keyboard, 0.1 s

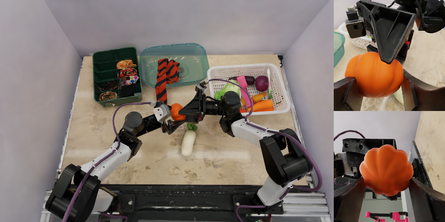R 43 715 281, -100 1 8, 1 100 0, 70. L 36 718 280, 91 3 41, 41 -3 -91, 53. Camera 921, -2 92 38, 100 2 0

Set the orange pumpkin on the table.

R> x40 L> a1 i1 x39
